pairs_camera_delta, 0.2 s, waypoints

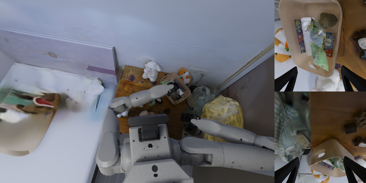R 416 212 1162, 7 5 100, -99 -14 8, 76. L 312 -15 1236, 27 8 96, -78 61 17, 74. Camera 1375, -2 -38 -92

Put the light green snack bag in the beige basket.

R: position x=+0 y=+0 z=+0 rotation rx=+0.4 ry=-0.4 rz=+0.2 grip=+1 | L: position x=-3 y=+1 z=-3 rotation rx=+0.6 ry=-0.3 rz=-0.2 grip=+1
